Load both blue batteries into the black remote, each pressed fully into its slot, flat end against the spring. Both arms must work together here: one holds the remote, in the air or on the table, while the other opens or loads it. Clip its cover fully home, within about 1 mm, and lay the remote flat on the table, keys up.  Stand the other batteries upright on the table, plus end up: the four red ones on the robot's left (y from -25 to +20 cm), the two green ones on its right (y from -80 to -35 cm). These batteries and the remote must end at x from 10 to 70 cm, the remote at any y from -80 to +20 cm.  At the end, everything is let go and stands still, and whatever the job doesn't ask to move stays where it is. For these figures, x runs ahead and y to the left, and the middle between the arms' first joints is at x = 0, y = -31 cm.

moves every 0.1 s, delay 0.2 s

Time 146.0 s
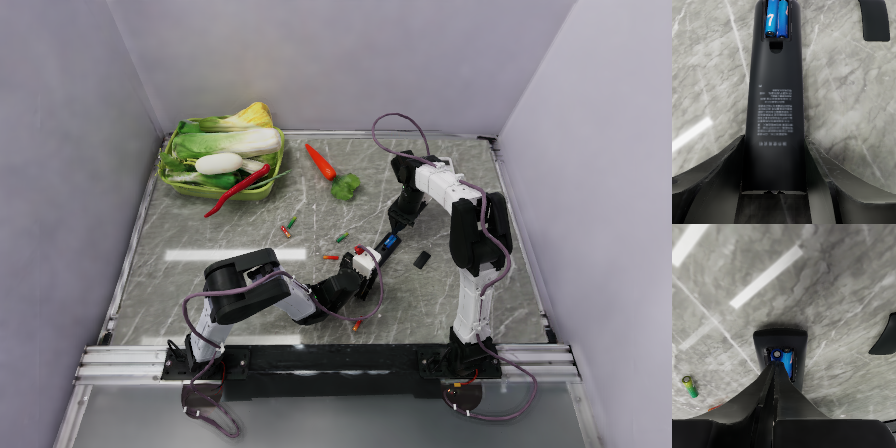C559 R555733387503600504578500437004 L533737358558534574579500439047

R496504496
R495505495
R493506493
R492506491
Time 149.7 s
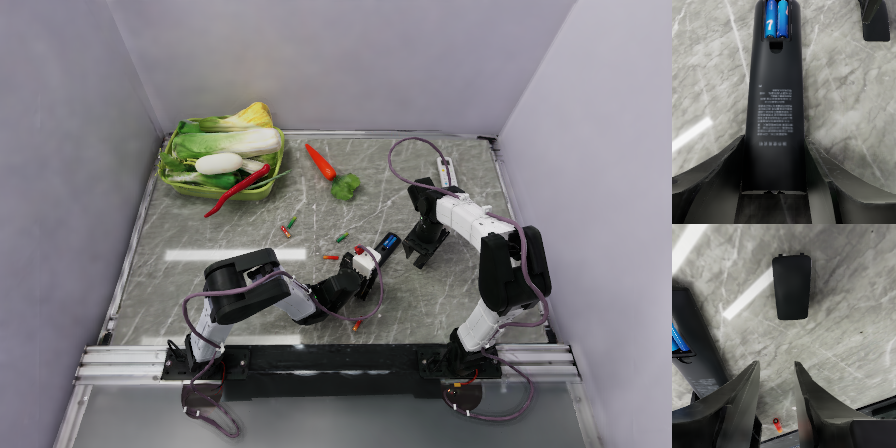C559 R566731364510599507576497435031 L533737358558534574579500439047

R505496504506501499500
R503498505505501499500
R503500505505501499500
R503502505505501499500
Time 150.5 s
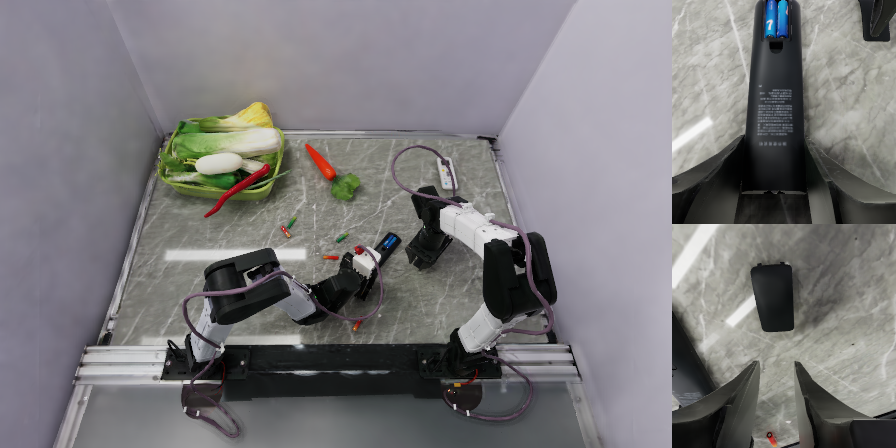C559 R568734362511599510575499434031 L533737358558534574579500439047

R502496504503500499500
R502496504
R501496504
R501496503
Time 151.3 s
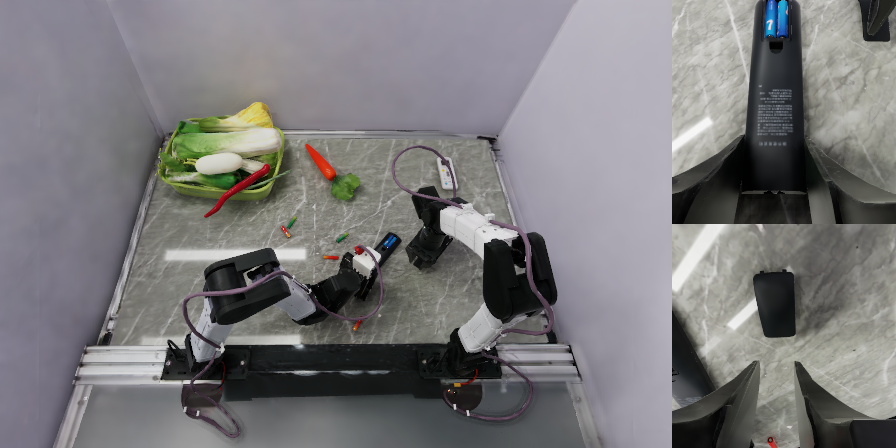C559 R569734363511599512575500434031 L533737358558534574579500439047

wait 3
R500504500500498501500
R501508500500496500500
R502508500500496500500
R502510499499496500500
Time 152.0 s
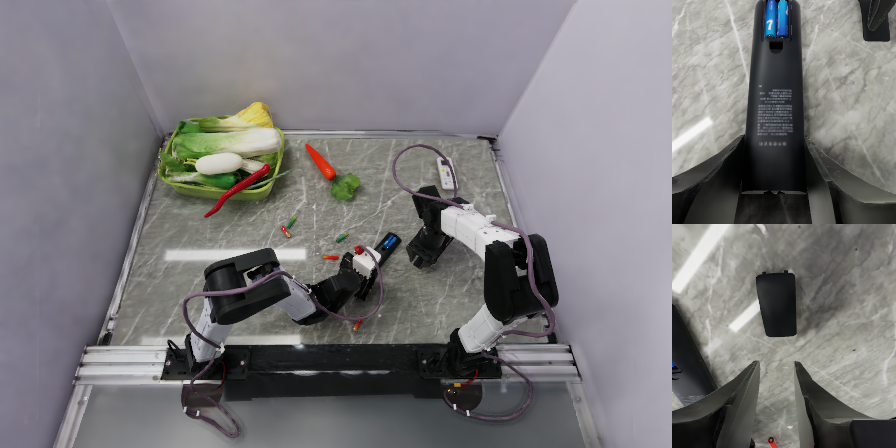C559 R569734364511598514575500434031 L533737358558534574579500439047

R502511500499496500500
R502511499499496501500
R502513499499497501500
R501514499
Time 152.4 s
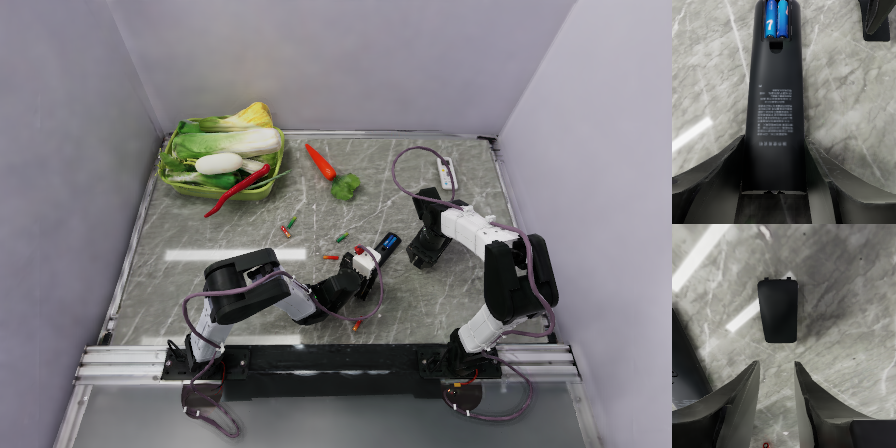C559 R570736364511598515578501437031 L533737358558534574579500439047

R500511499
R499509499
R499508498497500501500
R499508497497500500500
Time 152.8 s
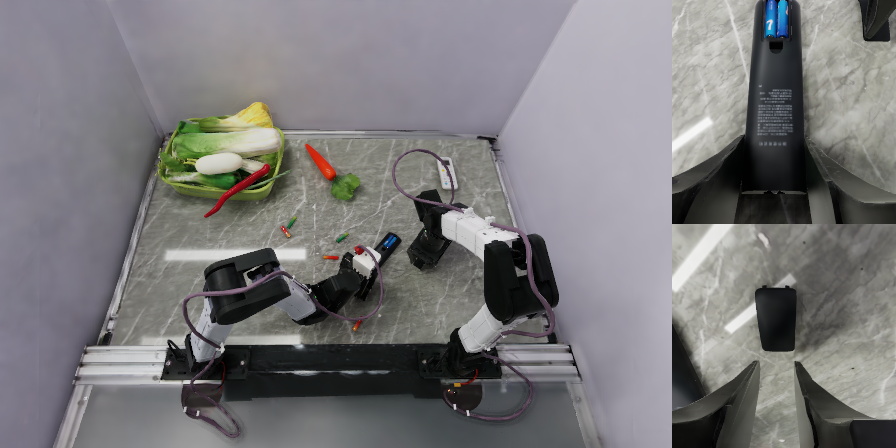C559 R570737364511598517578502438031 L533737358558534574579500439047

R499508496496500500500
R499507497497500500500
R499505497
R499502498
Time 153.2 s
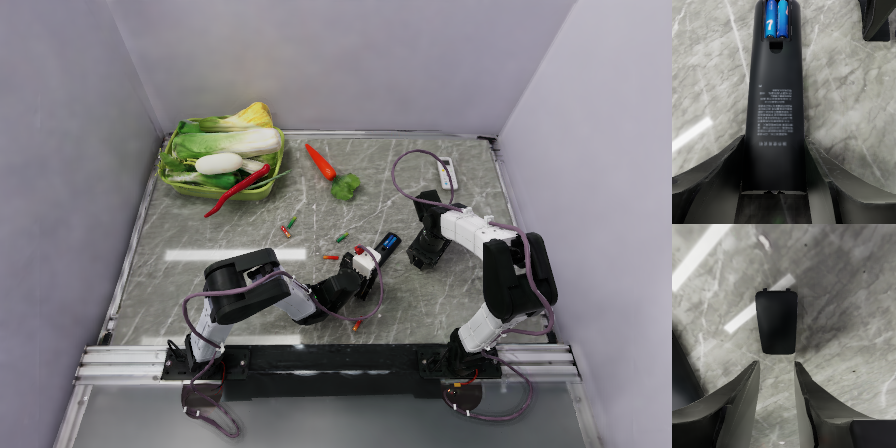C559 R570739364511598515578501438031 L533737358558534574579500439047

hold
hold
hold
hold
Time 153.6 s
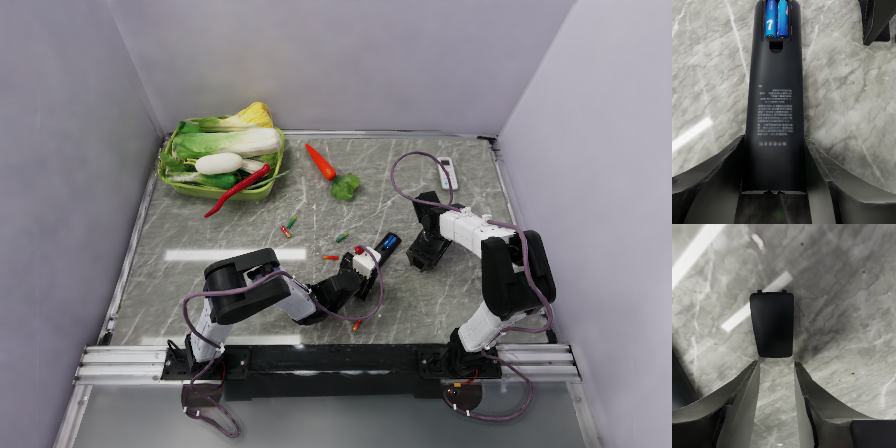C559 R570739363511598514578500438031 L533737358558534574579500439047

R498502500
R498505500
R499505501
R499504500
R499502501
R499502501
R499502501500500501469
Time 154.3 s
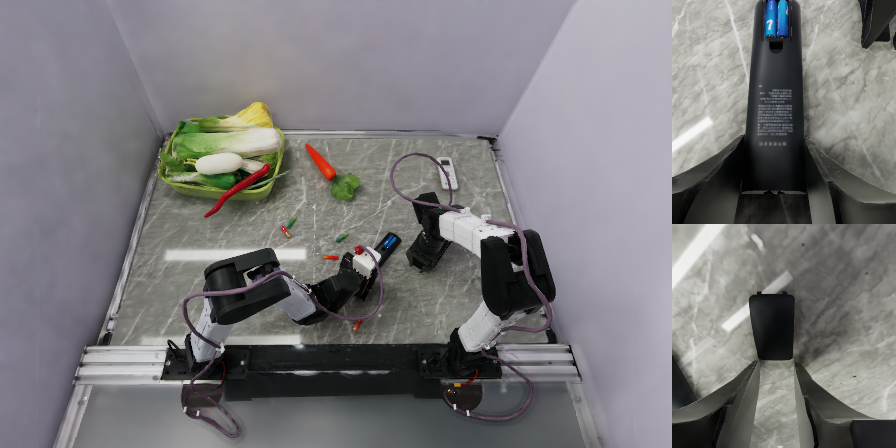C559 R570740363511598514578500438031 L533737358558534574579500439047

R499502501500500501469
R499502501500500501481
R499502501500500500493
R499502501500500500493
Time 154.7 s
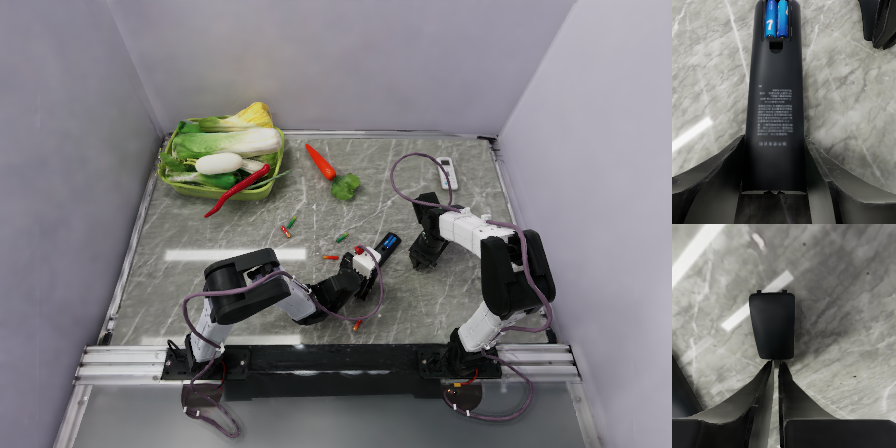C559 R570740363511598514579500438008 L533737358558534574579500439047

R499502501500500500493
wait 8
R499488500
R499474500
R498461501
R496448503
R483451510500500502493
R472459513497500503493
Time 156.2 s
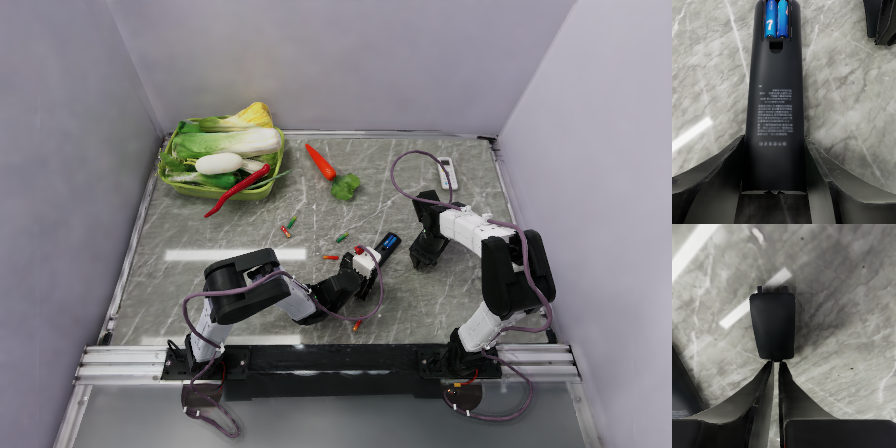C559 R570735364511599513579500438008 L533737358558534574579500439047

R469472510495501503493
R464484509492501503493
R464489508491502503493
R465488509492502503493
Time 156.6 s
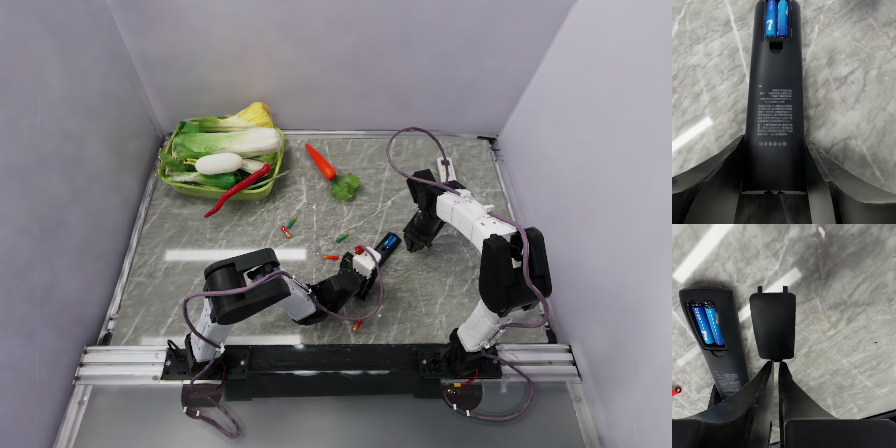C559 R561727371507599514579503439008 L533737358558534574579500439047

R467490510493502503493
R472493507494502502493
R479495503495501502493
R486498499496501501493
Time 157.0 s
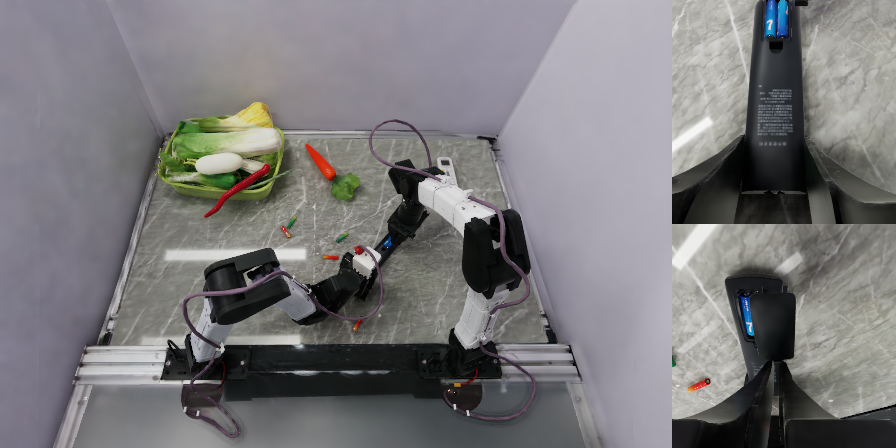C559 R552727376504600508579502438008 L533737358558534574579500439047

R491500497
R494500497
R495501498
R496502498
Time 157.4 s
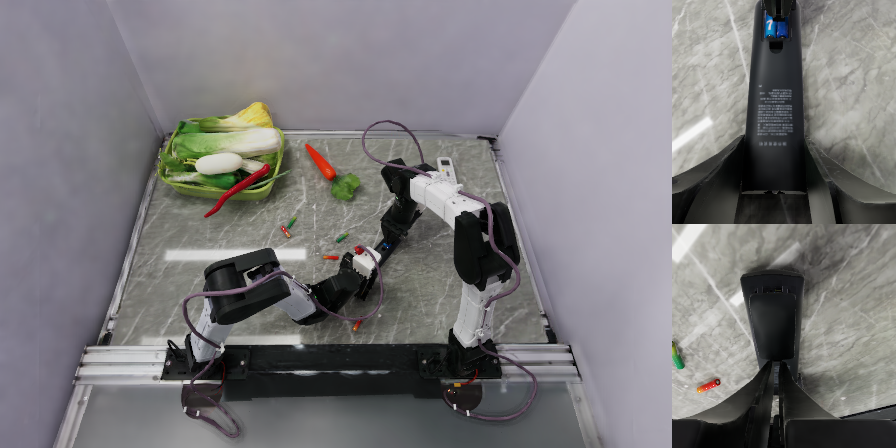C559 R549729377503600504578501438008 L533737358558534574579500439047

R496504497
R496506496
R497507495
R497505496
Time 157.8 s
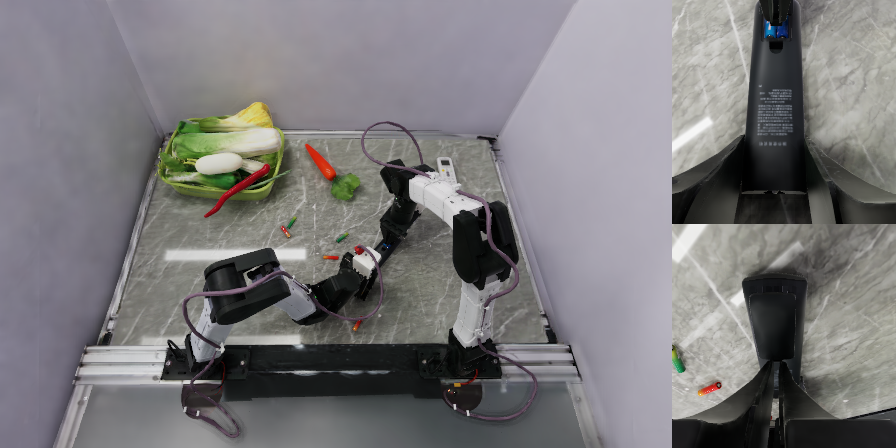C559 R549730377502600505578501437008 L533737358558534574579500439047

R497501497
R497499497
R497498496
R497498496
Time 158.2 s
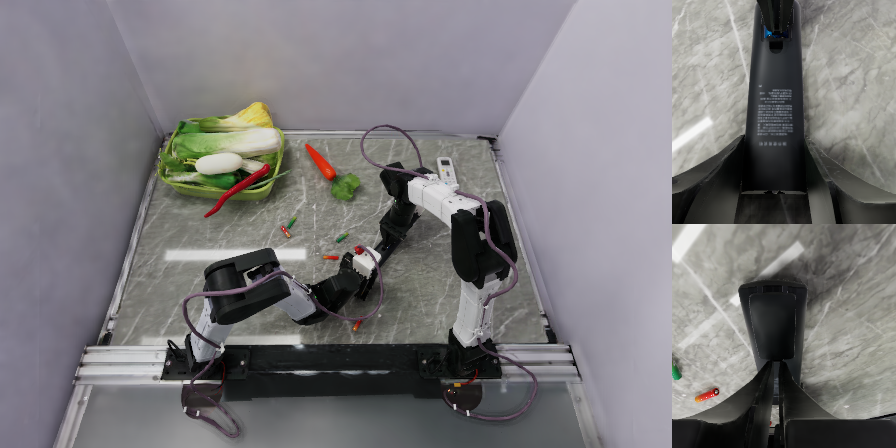C559 R549733377502600504578501437008 L533737358558534574579500439047

R497498495
R498498495
R499498496
R500498497
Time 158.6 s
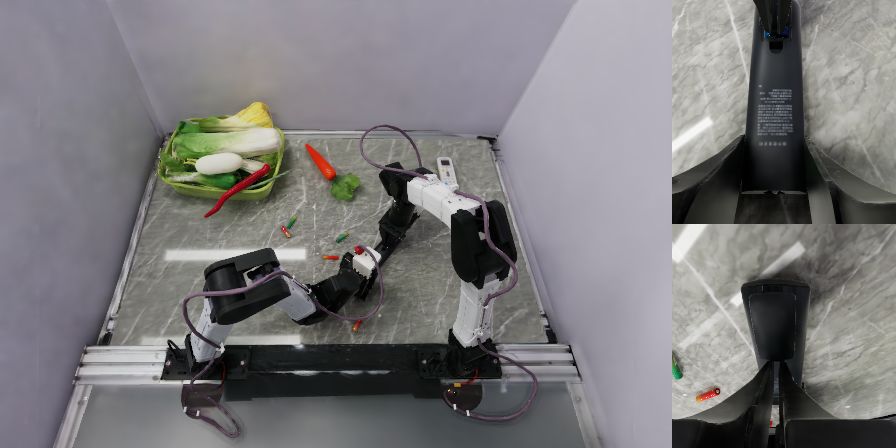C559 R548733377502600505578501438008 L533737358558534574579500439047

R501498498
R501498498
R501498498
R501498499
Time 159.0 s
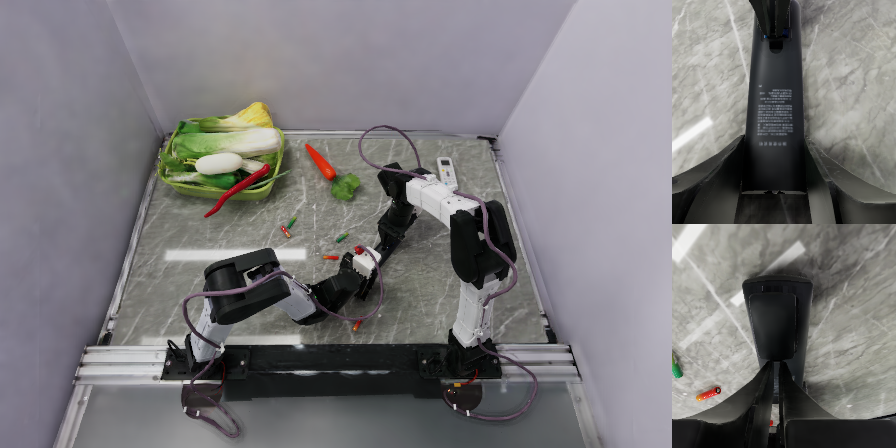C559 R547733377502600505578501437008 L533737358558534574579500439047

R501498500
hold
R500498501
R500498501
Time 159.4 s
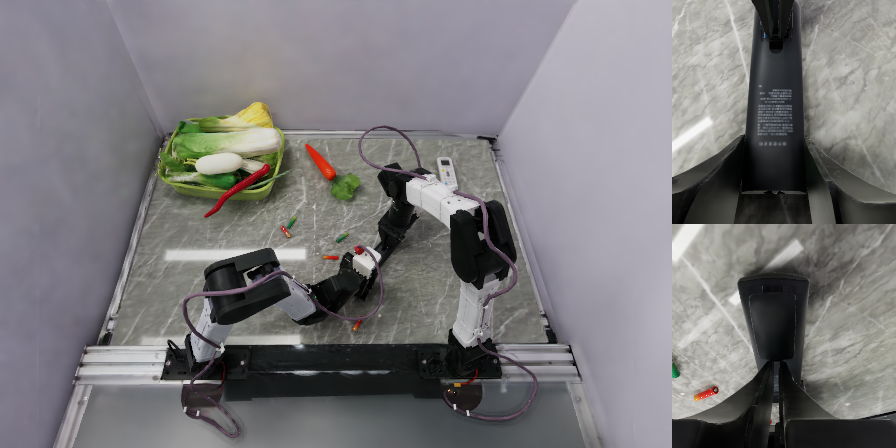C559 R548733376503600503578500437008 L533737358558534574579500439047

R500498501
R500498501
R500498501
R500498501
R500498501
R500498501
R500498501
R500498501
R499501500
R498503498
R498503498
R499503499
R500502500
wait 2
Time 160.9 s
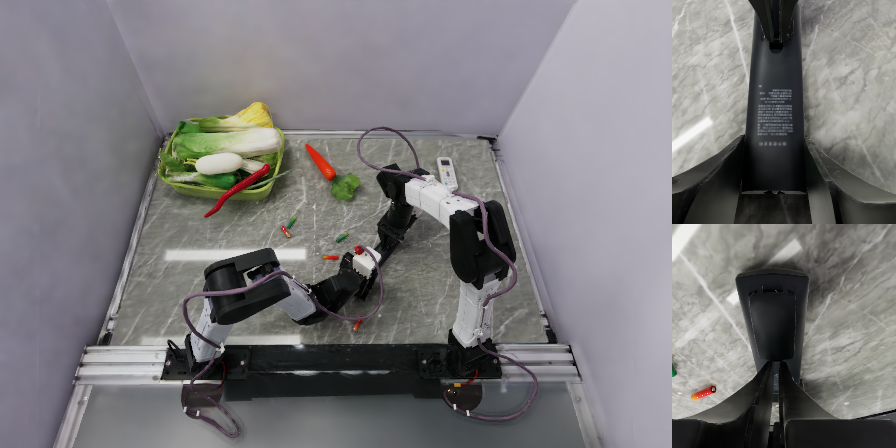C559 R547733375503600503578500438008 L533737358558534574579500439047

hold
hold
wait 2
R500502500501500499493
R499503499
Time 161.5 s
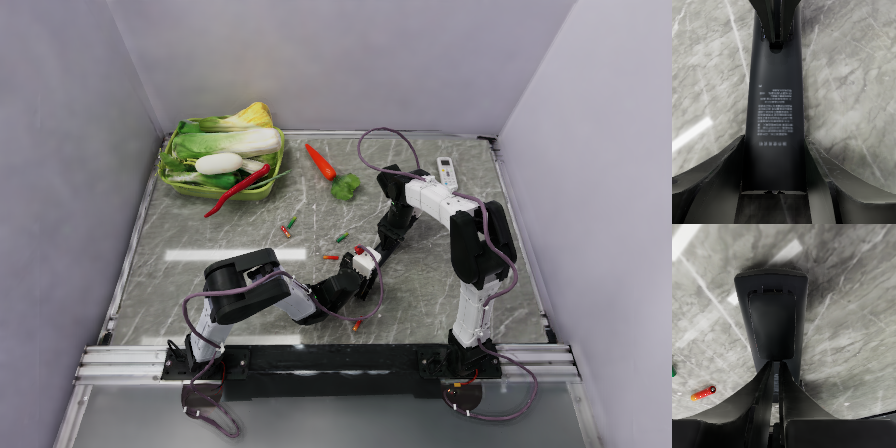C559 R547733375503600503578500438008 L533737358558534574579500439047

R499502499
R499502499
hold
hold
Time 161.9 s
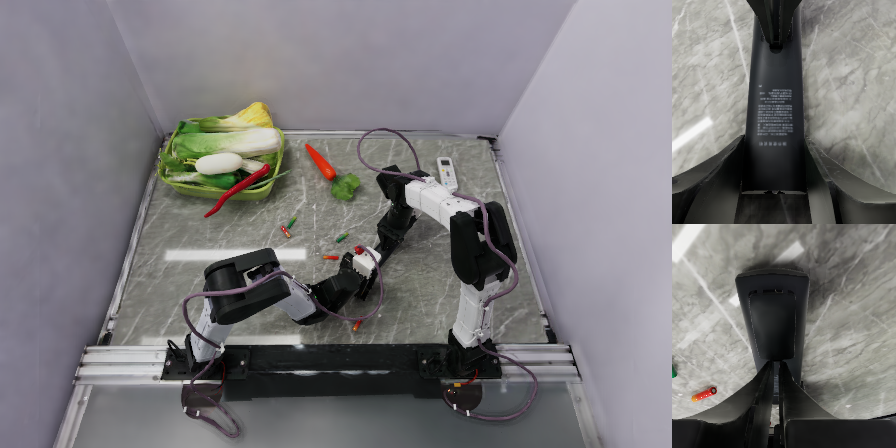C559 R547733375503600505578501437008 L533737358558534574579500439047

hold
hold
hold
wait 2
R500502500
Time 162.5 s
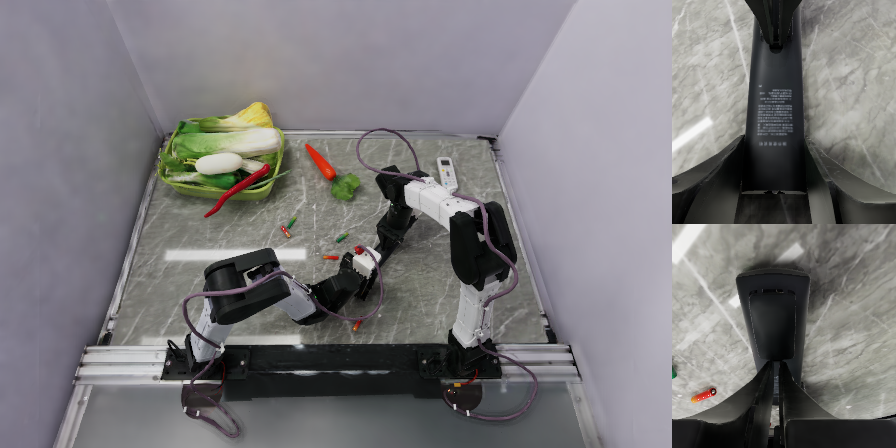C559 R547733375503600505578500438008 L533737358558534574579500439047

R500503500
R500505500
R500506500
R500507500
R500508500
R500508499
R500509499
R500508499
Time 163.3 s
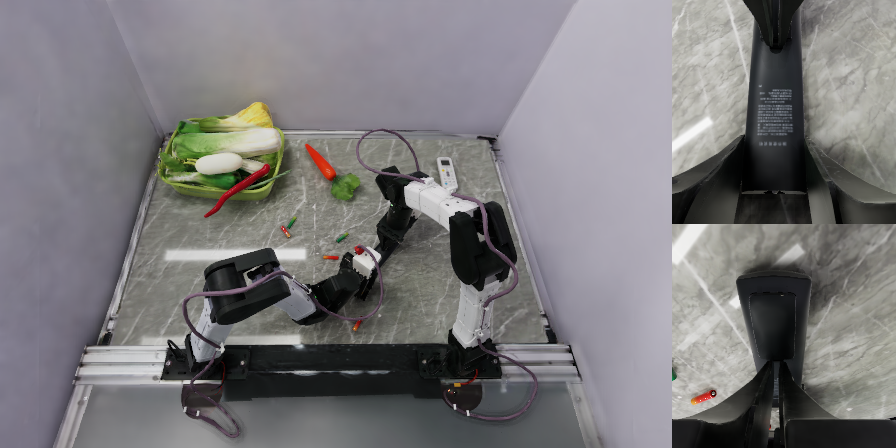C559 R547734376503600505578501438008 L533737358558534574579500439047

R500506499
R500506499
R500506499
R500506499
R500506499
R500505499
R500505499
R500505499499500499514
R500504499499500500511
R500504499499500500509
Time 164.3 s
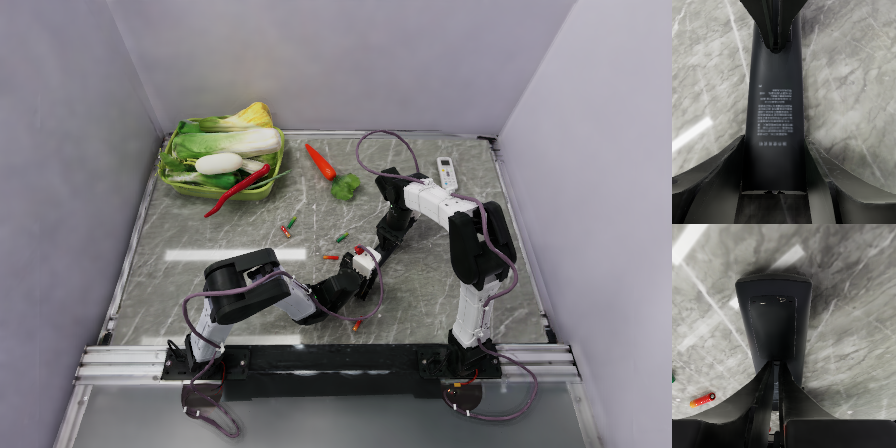C559 R547735376503600506578501438009 L533737358558534574579500439047

R502504498
R503503497
R503503497
R503495497
R503486497
R503478497
R503470498
R506468506503500496487
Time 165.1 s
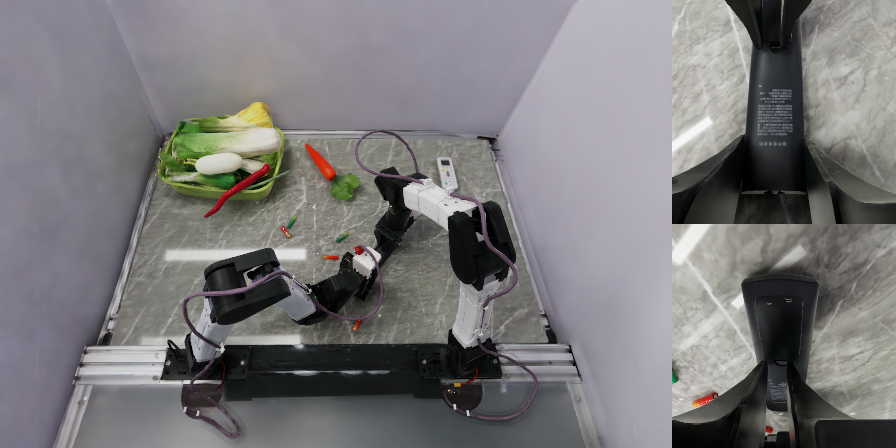C559 R546735376503600505578501438018 L533737358558534574579500439047

R509469514509500494487
R510474514509500494492
R511478515511500494496
R510478516512500494500
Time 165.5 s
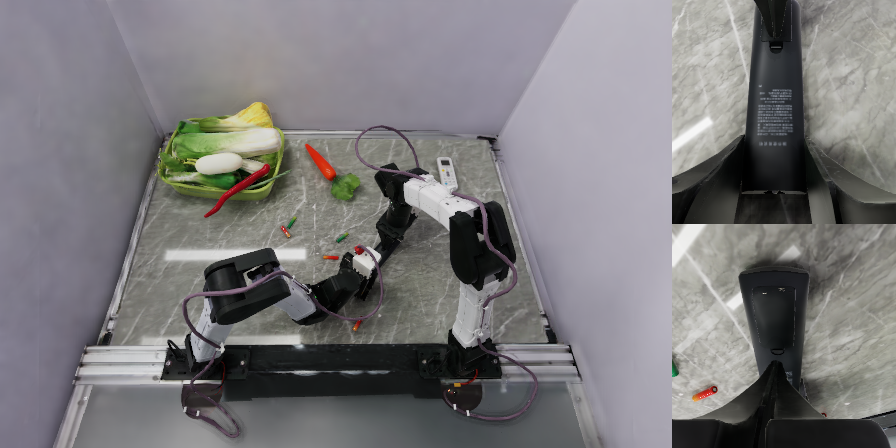C559 R548732376506600505578498438001 L533737358558534574579500439047

R510478518513500494500
R509478518514499495500
R506478516513499497500
R504481514511499498500
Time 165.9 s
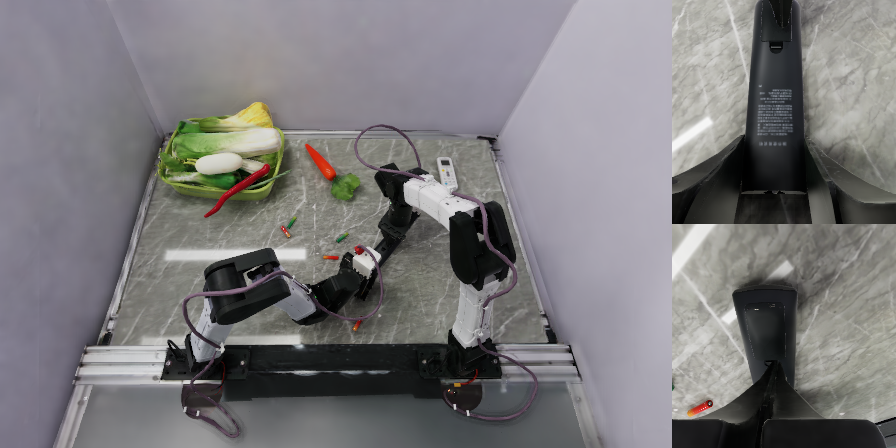C559 R551732378513599508578495438000 L533737358558534574579500439047

R503484511509499499500
R502487510508499500500
R502488508507499500500
R502486508507499500500
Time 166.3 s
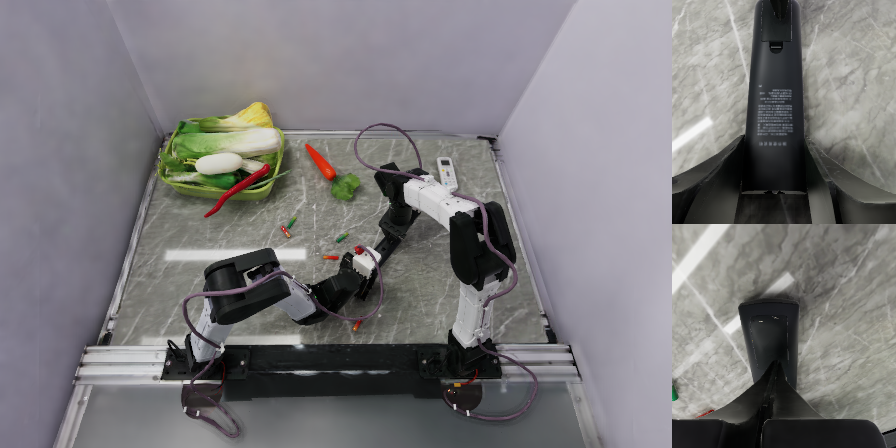C559 R552732380515598512578496437000 L533737358558534574579500439047

R502484508507499500500
R501483508507499500500
R501483507506499500500
R502483507506499500500
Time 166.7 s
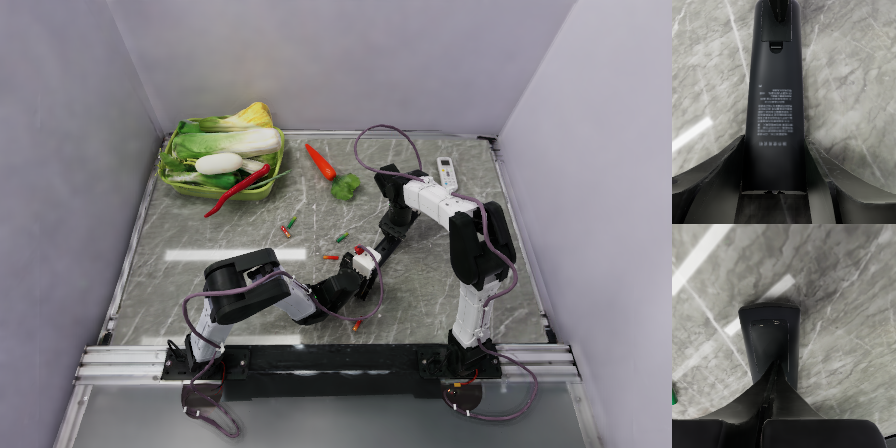C559 R552733380515598513578496437000 L533737358558534574579500439047

R501483506506499500500
R500485506505499501500
R500489504504499501500
R500496503
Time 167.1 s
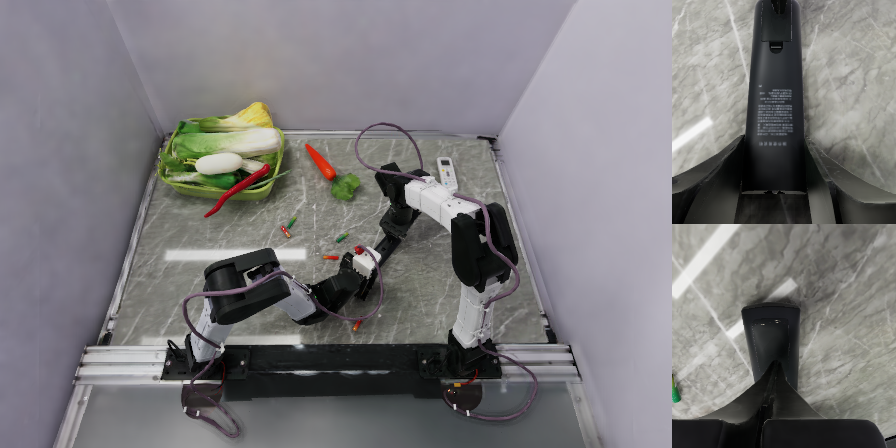C559 R552730381516597517578499437000 L533737358558534574579500439047

R500501502
R500502501
R500502501
R500502501
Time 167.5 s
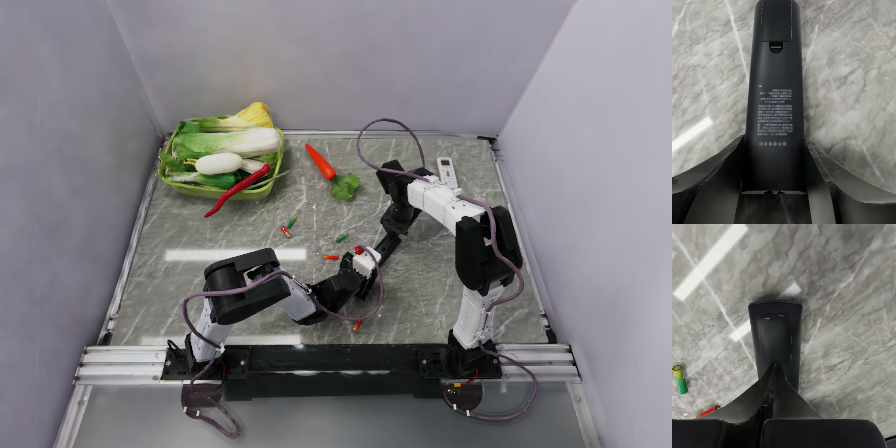C559 R552729381515597519579500438000 L533737358558534574579500439047

R500502500
hold
hold
hold
R500502500
hold
hold
R499502499
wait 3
R500504500
R500509500
R500514500
R500518499
R501521497
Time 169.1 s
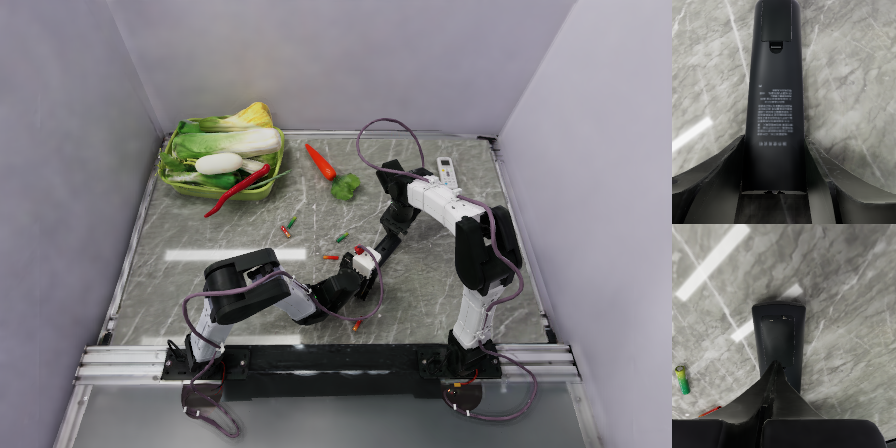C559 R552729382514597521579501438000 L533737358558534574579500439047

R501521497
R501517498
R500514499
R500513499
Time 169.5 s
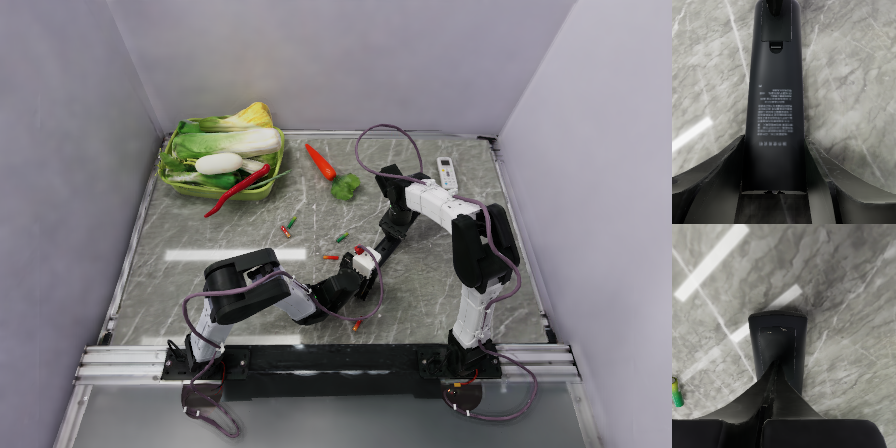C559 R552734382515597520579501438000 L533737358558534574579500439047

R500514498
R500515498
R500516498
R500516498
R501516499
R501516499
R500516498
R500516498
R500516498
R500516498
R500516498
R500500500
hold
R500500500
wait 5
R499488499
R499475499
R500463499
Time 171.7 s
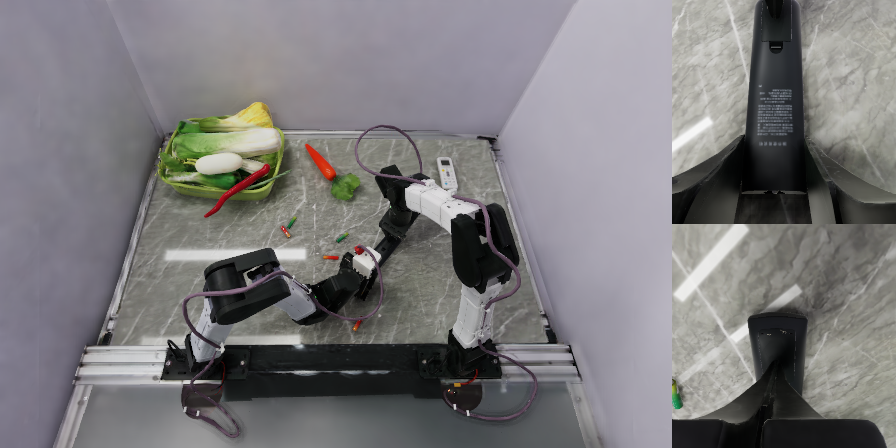C559 R552734382515597520579500438000 L533737358558534574579500439047

R501456498
R506464489498501507516 L500488499
R512472482495502514516 L500474499
R516478477494503521531 L502463499498501499490
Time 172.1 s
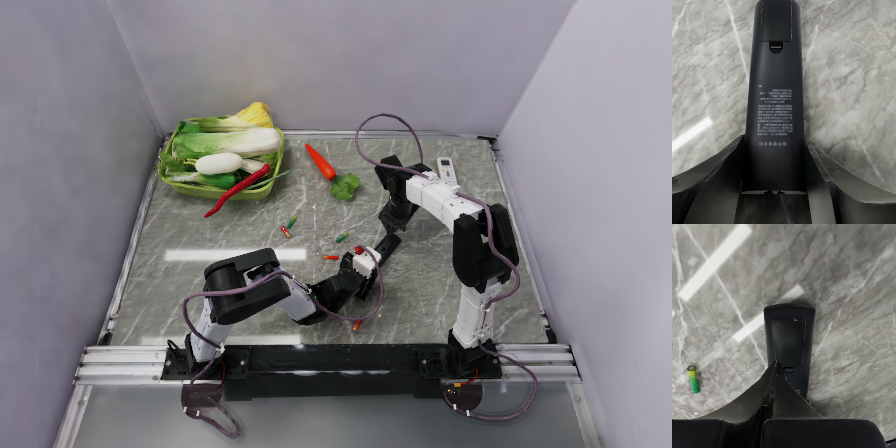C559 R551726384514597520579502438000 L533737358558534574579500439047

R517481475494503525518 L506454500498501497490
R513483473496502527529 L513452502495500486490
R508484473498500529518 L519452504493499477490
R505484477502500530530 L523452505490498469490
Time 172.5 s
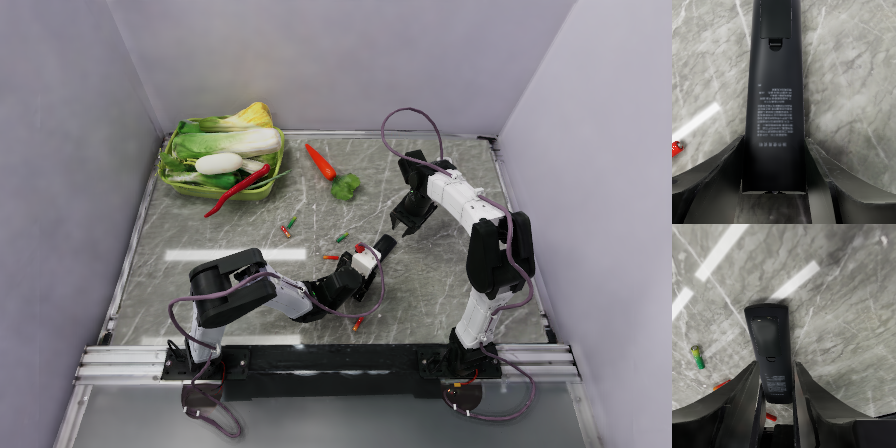C559 R558721379497599514573512433037 L530735356554544572579504438048

R504482482505500530518 L526450507489498464490
R503482484508499530529 L527448507488498462490
R502481485510499530517 L528447506488498460490
R502481485513499530519 L529445505488498460490
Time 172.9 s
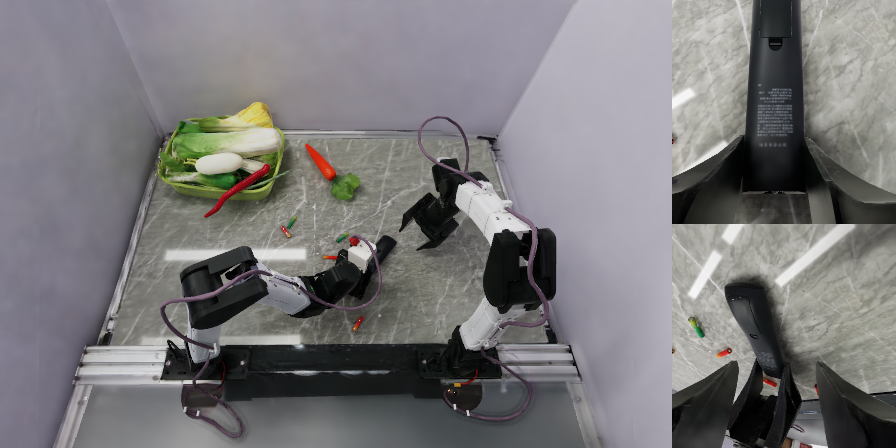C559 R563719374477596513566525429068 L531734356556546568581487442047

R502480486515499530508 L529444505488498459490
R502480487518499529505 L529443505488499459490
R501479488519499528500 L529443505488499459490
R502479488521499527500 L528442505488499459490
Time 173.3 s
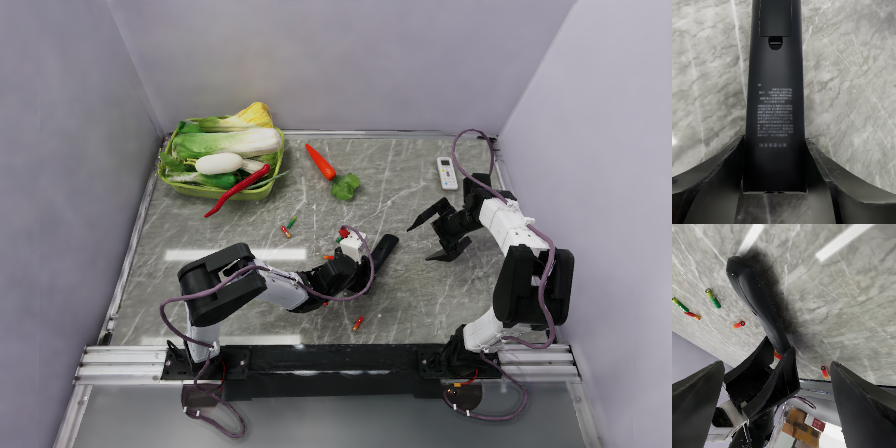C559 R567717368453585522552547429089 L534733356562546563578458454047

R502478489523499526500 L528442505488499459490
R503478488525500524500 L528442506488499459490
R503478488527500523500 L527443507489499459490
R503477488528500522500 L526442508488499460490
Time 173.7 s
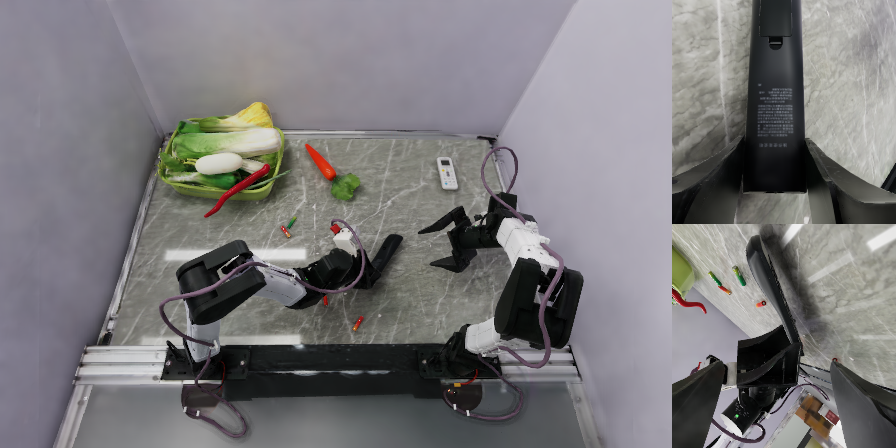C559 R571715365439572534538564433089 L537730355568544559570437466047

R504476489529500521500 L526442507488500460490
R504477490530501519500 L525441506488501461490
R502477490531502517500 L525441506488501461490
R494481497527501513500 L525440505487502462490
